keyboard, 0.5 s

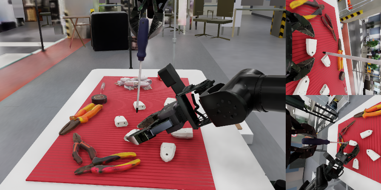R 1 98 690, -17 66 -73, 98 8 -16, 26. L -32 379 669, -79 54 29, 35 1 94, 76. Camera 395, 0 36 93, 100 0 0

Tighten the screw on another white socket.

R> f1 i1 q9 x26 L> w1 e3 x27
